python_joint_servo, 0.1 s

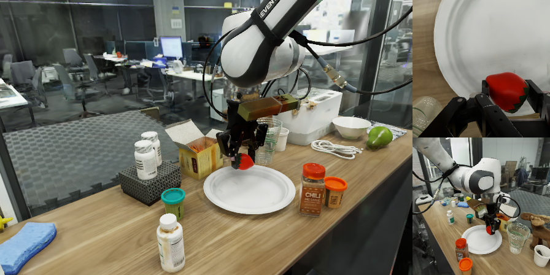R joints -5 32 -2 -105 -2 136 13, 640 -79 60, -2 -2 -100, 33 94 -2, 43. Camera 289 432 376, 63 -68 -37, -74 -67 -4
arm.servo_j([-0.089, 0.561, -0.034, -1.827, -0.028, 2.371, 0.225])
arm.gripper.move(0.043)

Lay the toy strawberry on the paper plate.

arm.servo_j([-0.103, 0.579, -0.024, -1.807, 0.001, 2.382, 0.181])
arm.gripper.move(0.003)
